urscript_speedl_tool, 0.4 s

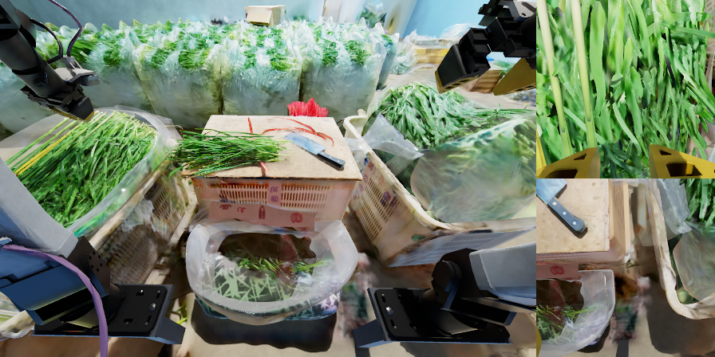R 356 106 343, 0 88 47, 100 2 -2, 93. L -491 223 464, -10 95 30, 98 15 -16, 22. Camera 801, 0 69 72, 100 -1 0

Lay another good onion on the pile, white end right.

speedl(in_tool([0.000, 0.000, 0.000, 0.00, 0.00, 0.00]), a=5) # right
rq_move(0) # right
speedl(in_tool([-0.007, -0.024, 0.010, 0.00, -0.01, 0.00]), a=5) # left
rq_move(196) # left
